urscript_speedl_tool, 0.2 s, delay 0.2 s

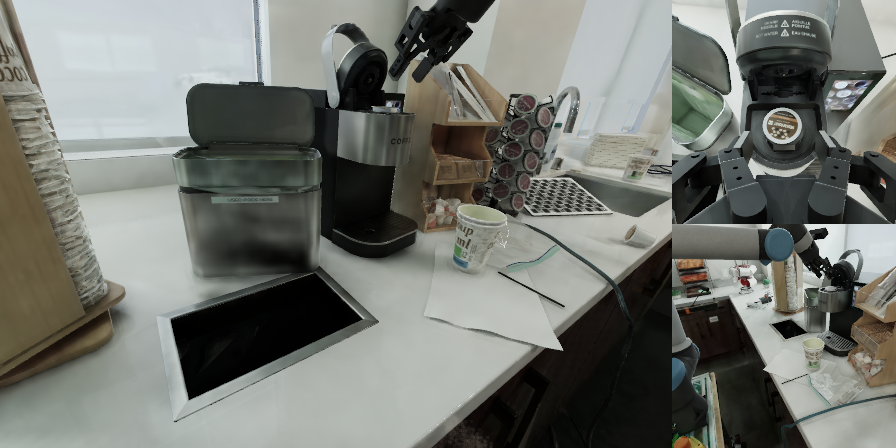R 124 -29 571, -41 77 49, 76 -1 65, 57. Camera 332, 2 42 91, 100 -5 0

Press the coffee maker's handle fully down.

speedl(in_tool([0.028, 0.000, -0.017, 0.02, 0.02, 0.02]), a=5)
rq_move(205)
